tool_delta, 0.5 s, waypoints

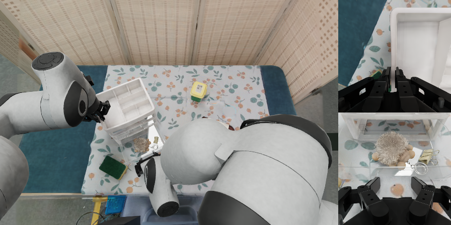R -109 853 176, -30 72 62, 90 0 44, 59. L -279 640 284, 0 100 0, 90 0 44, 8. Camera 872, -1 90 43, 100 1 0

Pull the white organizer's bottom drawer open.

R495500491501502500505 L498500502500500500492
